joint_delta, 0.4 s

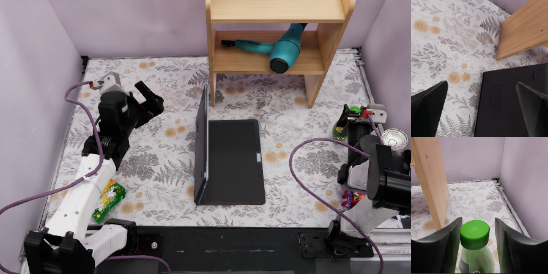R joints -15 94 15 87 -5 0, 382 -393 154, 97 -17 15, -17 -98 2, 42. L joints -10 62 51 -13 -4 -36, 353 236 233, 91 -9 -41, 14 -85 51, 90. Camera -171 24 959, 49 5 -87, 1 -100 -5

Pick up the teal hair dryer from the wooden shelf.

R502489502475507505495
